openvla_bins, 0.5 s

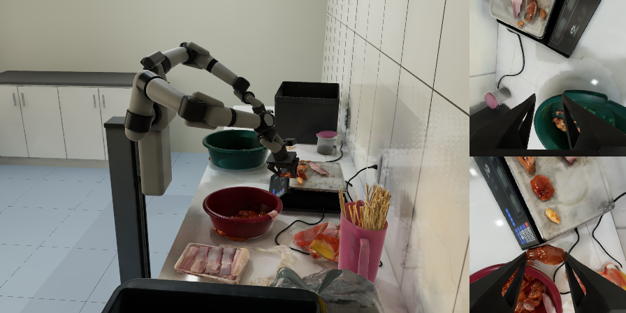R 201 69 1799, 32 76 56, 84 5 -54, 63. L 155 -113 2168, 39 88 27, -89 44 -15, 44. Camera 847, 0 -94 -34

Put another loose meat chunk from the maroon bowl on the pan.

169 122 145 128 132 123 170 128 128 128 128 128 128 129
